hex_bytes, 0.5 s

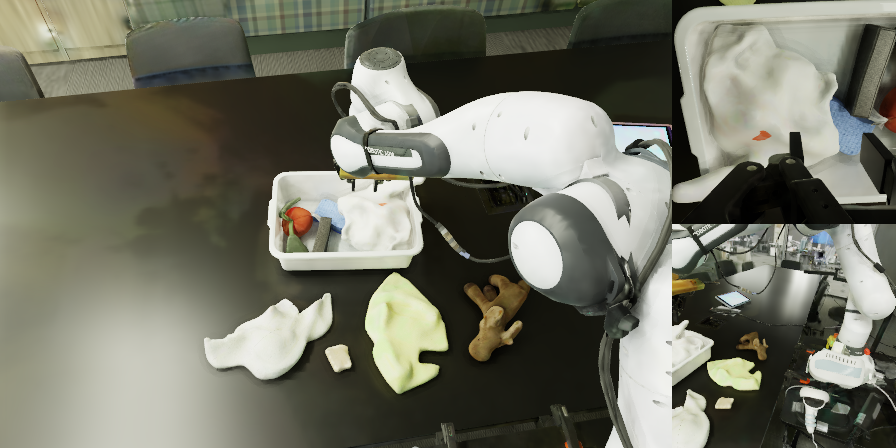R 60 827 746, -3 99 10, -100 -3 1, 45. Camera 1073, 0 79 61, 100 0 0

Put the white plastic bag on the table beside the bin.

7A682283D8147F17F97E3
